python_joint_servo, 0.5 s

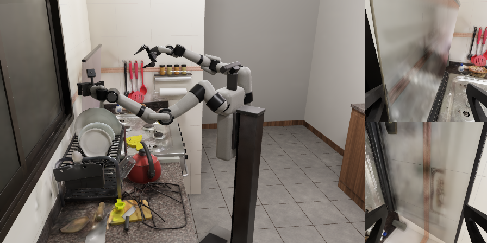R joints -86 19 -40 -99 -14 26 -56, 574 158 537, 68 56 -47, 34 32 88, 89. L joints -39 38 36 -73 20 32 -69, 643 491 440, 88 -47 3, -47 -88 -1, 90. Torso joints 693. Base. Camera -807 1606 870, 56 -76 -34, -81 -59 0
right.servo_j([-1.497, 0.326, -0.701, -1.725, -0.239, 0.458, -0.982])
right.gripper.move(0.089)
left.servo_j([-0.678, 0.656, 0.634, -1.270, 0.357, 0.554, -1.200])
left.gripper.move(0.090)
torso.move(0.693)
base.move(0.000, 0.000, 0.000)

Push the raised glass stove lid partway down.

right.gripper.move(0.090)
left.servo_j([-0.617, 0.655, 0.667, -1.389, 0.382, 0.620, -1.214])
left.gripper.move(0.089)
